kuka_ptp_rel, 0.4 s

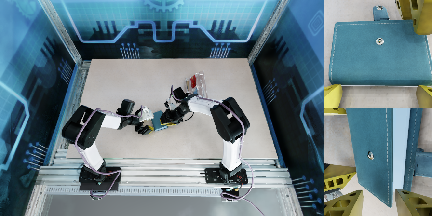R joints 33 112 67 -31 -37 23, 265 -8 40, -17 62 -77, 20 -74 -64, 34. L joints -23 101 36 12 36 37, 284 76 16, 20 -73 -66, -96 -28 2, 79. Camera -159 -6 953, 50 1 -87, 1 -100 -1

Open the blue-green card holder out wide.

R: PTP_REL {A1 0.48, A2 -1.35, A3 1.49, A4 -2.76, A5 0.13, A6 0.03}
L: PTP_REL {A1 0.00, A2 -0.03, A3 0.00, A4 0.00, A5 0.08, A6 0.00}
L: GRIP(79.6)
